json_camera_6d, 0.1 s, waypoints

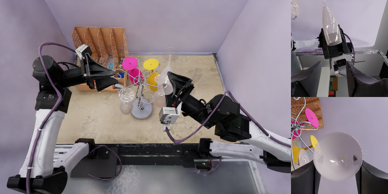R 75 -56 496, -78 -57 25, 19 -61 -77, 51. L -114 -72 489, 96 -26 13, -1 -46 -89, 40. Camera 856, 0 -48 -87
{"right": {"position": [0.075, -0.056, 0.496], "rotation": [-0.590, 0.557, -0.584, 0.191, -0.606, -0.772], "gripper": 0.051}, "left": {"position": [-0.114, -0.072, 0.489], "rotation": [-0.296, -0.846, 0.443, -0.005, -0.463, -0.886], "gripper": 0.040}}

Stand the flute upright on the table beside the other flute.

{"right": {"position": [0.104, -0.052, 0.527], "rotation": [-0.604, 0.415, -0.680, 0.273, -0.694, -0.666], "gripper": 0.038}, "left": {"position": [-0.132, -0.056, 0.491], "rotation": [-0.232, -0.831, 0.505, 0.000, -0.519, -0.855], "gripper": 0.040}}
